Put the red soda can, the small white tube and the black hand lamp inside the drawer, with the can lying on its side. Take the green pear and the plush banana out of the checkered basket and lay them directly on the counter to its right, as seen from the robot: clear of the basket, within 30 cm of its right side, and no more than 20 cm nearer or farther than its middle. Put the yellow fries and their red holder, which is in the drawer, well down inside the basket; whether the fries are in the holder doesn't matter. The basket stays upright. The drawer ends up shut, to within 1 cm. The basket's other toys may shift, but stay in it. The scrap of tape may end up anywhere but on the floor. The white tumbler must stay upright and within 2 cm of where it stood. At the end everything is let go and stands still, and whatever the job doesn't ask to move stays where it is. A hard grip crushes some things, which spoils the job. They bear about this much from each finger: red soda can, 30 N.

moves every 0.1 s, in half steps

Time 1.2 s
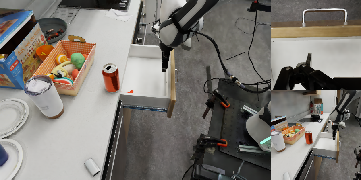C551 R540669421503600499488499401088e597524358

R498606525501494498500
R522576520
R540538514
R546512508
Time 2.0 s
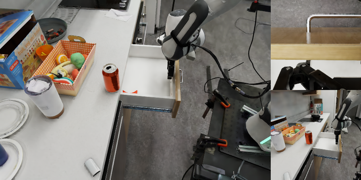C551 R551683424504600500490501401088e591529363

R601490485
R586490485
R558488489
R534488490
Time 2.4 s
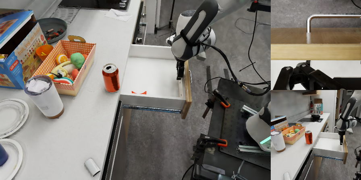C551 R562683423505600499490500401088e596527364

R518488492
R511488494
R509488495
R509488495
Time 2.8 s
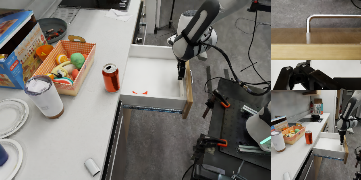C551 R562683422504600499490500401088e597526364

R509490495
R510492496
R510496497
R507500499
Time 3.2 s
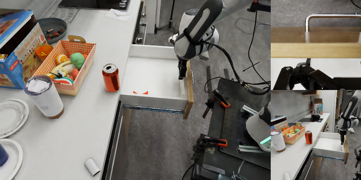C551 R563681422503600499490500401088e598525363

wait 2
R497502501
R495502502
R495502502
R495502502
R495502502
R495502502
R495502502
R495502502
R490472503
R483442504
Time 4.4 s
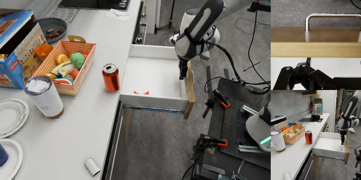C551 R564681422503600499491500400088e600524363

R467404495499500502500
R452372485500502504500
R425370452502506516500
R404380422502508527500
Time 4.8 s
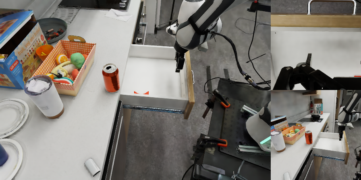C551 R554666421497600501491501400088e608518357

R390390395503510536500
R384398377505512541500
R376396374506512548500
R376396376506514550500
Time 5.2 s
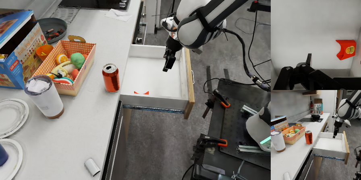C551 R535651406476597505488502401088e618513349

R379394379506514550500
R379392384506514550500
R385398390505512547500
R391404395503512545500
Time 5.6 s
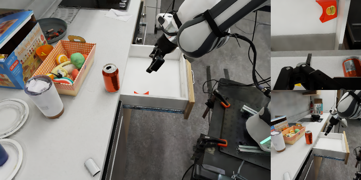C551 R515635389453588510482501402088e624512344

R403416409504510538500
R412426419505508535500
R423438434503508529500
R429444447503506525500
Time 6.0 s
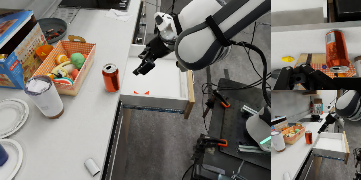C551 R502624376439578514479501402088e625511342

R441456465502506520500
R450466475501506518500
R465480486500504511500
R475492492500504506500
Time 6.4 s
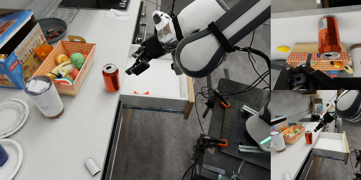C551 R497619372433573515478500402088e624512343

R484496498
R486498498
R486498498
R486498497
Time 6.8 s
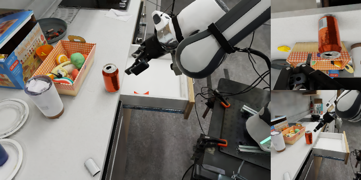C551 R496619372433573515477499403088e623512343

R488498497
R490498498
R494498500
R495498502
